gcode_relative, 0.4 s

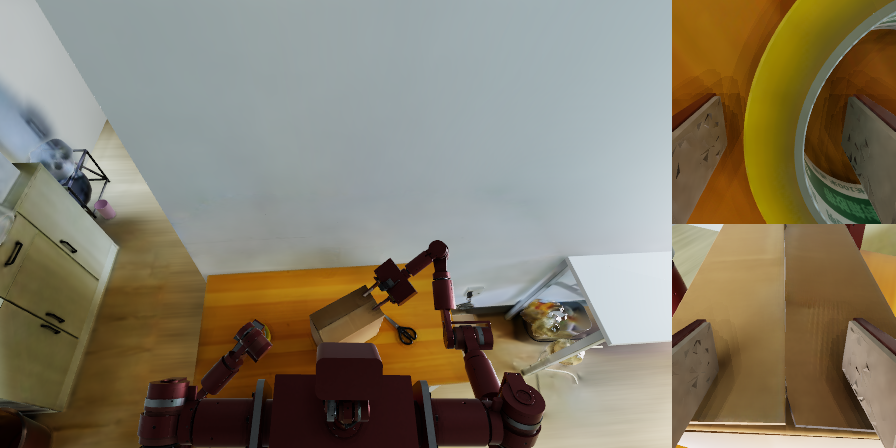R 389 -117 238, -45 76 -47, 86 51 0, 51. L 289 322 24, 10 15 -98, 86 -51 1, 47. Camera -85 38 1378, 57 -3 -82, 0 -100 3

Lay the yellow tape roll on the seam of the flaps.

T1 G91 G1 X-0.1 Y0.3 Z0.4 A0.1 B-0.1 C0.1 S50.1
T2 G91 G1 X0.1 Y-0.6 Z0.1 A0.0 B0.0 C0.0 S39.0
